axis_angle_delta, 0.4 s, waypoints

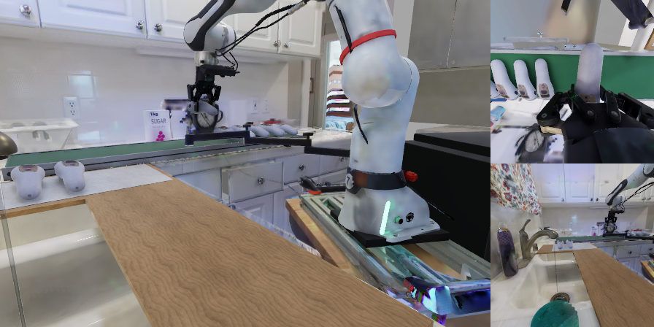R 370 -616 189, 8 -16 -98, 89 46 0, 58. Camera 400 591 237, -16 -96 -22, -99 17 0

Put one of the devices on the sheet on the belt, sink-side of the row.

position: -2.5 -6.3 -3.1; rotation: 0.14 0.91 -0.40 1.1; gripper: 1.8
